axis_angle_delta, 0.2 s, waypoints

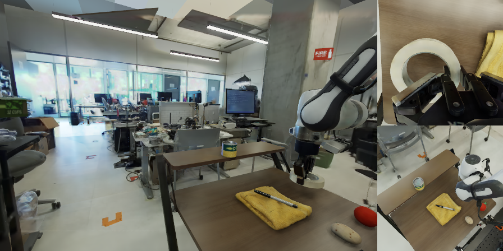R 604 -111 67, -1 -1 -100, -20 98 -1, 21. Camera 267 526 368, 90 -39 -17, -39 -92 3

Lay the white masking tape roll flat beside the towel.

position: 0.0 0.4 -2.3; rotation: 0.16 -0.20 -0.97 4.6; gripper: 0.0
